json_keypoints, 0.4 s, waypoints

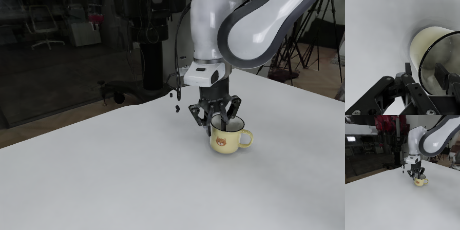R 593 8 71, -9 -10 -99, -46 -88 13, 40. Camera 288 402 421, 67 -52 -52, -62 -78 -2
{"arm": {"points": [603.9, 20.0, 189.9, 607.1, 34.9, 67.1, 579.2, -17.9, 74.8]}}

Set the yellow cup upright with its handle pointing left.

{"arm": {"points": [609.8, 22.6, 182.9, 614.0, 33.3, 60.3, 587.8, -15.4, 67.8]}}
